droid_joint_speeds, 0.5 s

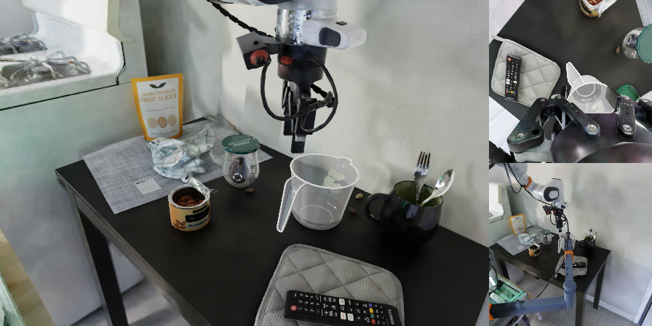R joints -12 8 -2 -124 -3 131 28, 536 -137 201, -3 -3 -100, 65 76 -4, 70. Camera 94 -445 474, 61 59 -52, 71 -71 3

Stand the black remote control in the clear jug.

[-0.24, -0.05, -0.25, -0.28, 0.03, 0.22, -0.19, 0.20]
